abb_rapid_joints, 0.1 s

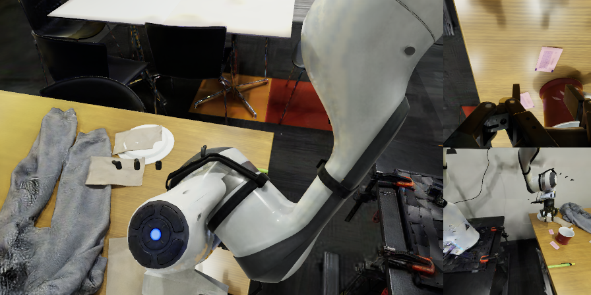R joints 8 43 15 -103 -46 125 142, 576 148 101, 1 -45 -89, 100 3 0, 53. Camera 471 423 683, 17 -67 -72, -97 -25 0
MoveAbsJ [8.4,43.0,15.3,-103.3,-46.1,125.2,141.9], vmax, fine, tool0;
g_MoveTo 52.8;

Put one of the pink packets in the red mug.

MoveAbsJ [11.7,52.7,13.5,-89.3,-44.0,117.4,143.9], vmax, fine, tool0;
g_MoveTo 52.5;
